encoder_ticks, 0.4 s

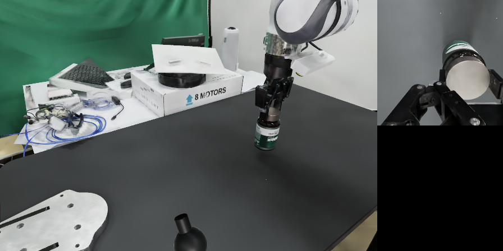R joints 0 10 -1 -133 0 144 -5, 524 -6 147, 0 0 -100, -7 100 0, 55. Camera 148 564 471, 70 -52 -49, -60 -80 0
2049,2162,2040,537,2053,3686,1988,55

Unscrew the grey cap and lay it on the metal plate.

2070,2347,2047,827,2050,3579,2019,14
